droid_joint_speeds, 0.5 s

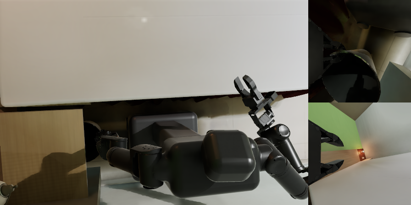R joints 65 -43 -23 -132 -138 21 23, 305 -251 882, 86 50 3, -11 25 -96, 51. L joints -5 29 -97 -27 -66 10 -5, 1 426 286, 7 16 -98, -31 94 13, 10. Camera 314 363 2147, -7 -16 -99, -5 -99 16

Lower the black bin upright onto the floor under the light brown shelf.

[0.00, 0.00, 0.00, 0.00, 0.00, 0.00, 0.00, 0.45, 0.00, 0.00, 0.00, 0.02, 0.00, 0.00, 0.01, 0.73]
